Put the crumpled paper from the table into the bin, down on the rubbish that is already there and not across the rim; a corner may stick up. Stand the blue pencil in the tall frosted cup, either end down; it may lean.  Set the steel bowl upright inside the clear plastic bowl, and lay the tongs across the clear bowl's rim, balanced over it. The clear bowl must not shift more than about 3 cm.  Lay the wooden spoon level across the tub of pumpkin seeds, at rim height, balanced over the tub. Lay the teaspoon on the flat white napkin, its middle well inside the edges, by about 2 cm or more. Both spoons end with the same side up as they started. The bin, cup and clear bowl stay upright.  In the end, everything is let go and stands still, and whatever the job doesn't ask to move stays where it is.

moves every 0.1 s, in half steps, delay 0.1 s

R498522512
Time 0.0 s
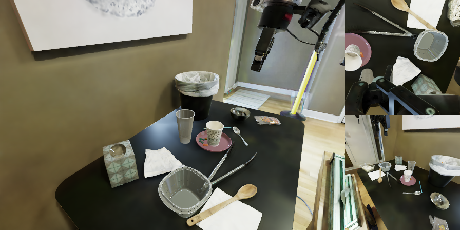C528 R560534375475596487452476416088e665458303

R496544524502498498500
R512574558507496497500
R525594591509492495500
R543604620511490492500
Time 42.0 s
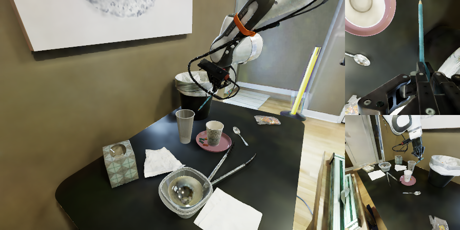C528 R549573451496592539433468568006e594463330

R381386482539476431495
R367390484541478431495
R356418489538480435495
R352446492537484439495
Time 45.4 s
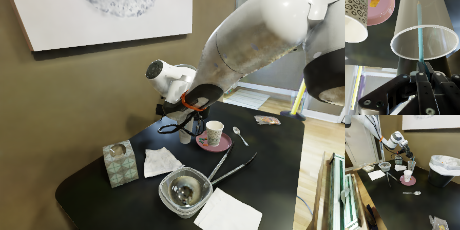C528 R514592440534569564411502545006e561501312

R495560507
R495542507
R497522506
R498510502
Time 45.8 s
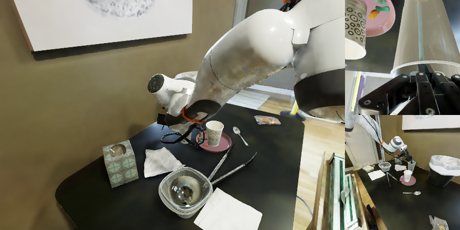C528 R514601440534569564411503545006e559506313

R497504504
R497502504
R497502504501498504514
R497502504501498504510
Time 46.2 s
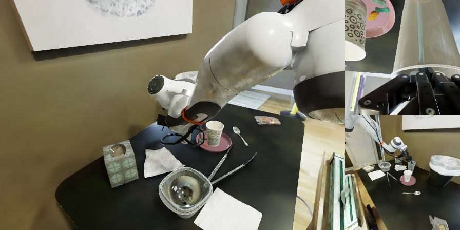C528 R514602440534569564411502545006e559506313

R497502504501498504510
R499502504501498504507
R504502503
R506500503
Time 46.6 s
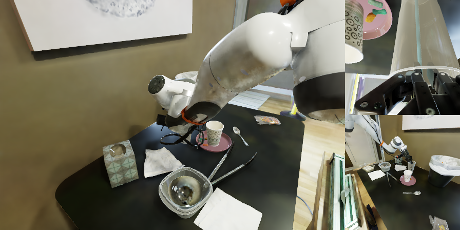C528 R513602440532569564410500544016e558507313

R506498501
R506498499
R505498497
R503498496
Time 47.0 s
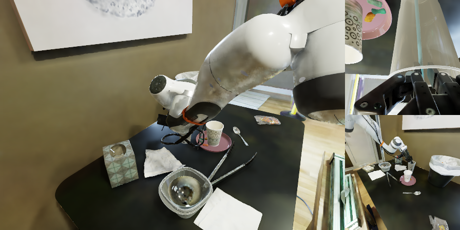C528 R514603440532569565410499544017e558507313

hold
hold
hold
hold
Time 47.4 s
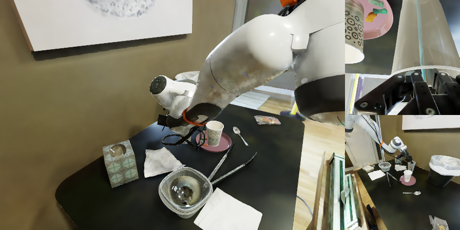C528 R514602440532569565410500544017e559507312

hold
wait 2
R494484483
R491468464
R486450445
